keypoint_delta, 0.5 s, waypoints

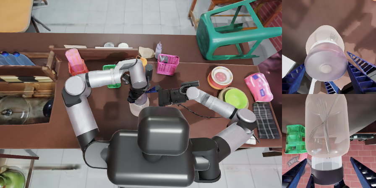R 42 974 339, -87 50 2, -2 -1 -100, 102. L -3 935 348, 0 100 0, 72 0 69, 89. Camera 1144, 1 93 37, 100 -1 0

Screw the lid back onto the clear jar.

R492507501502500505500501496 L500511500487500488511500512
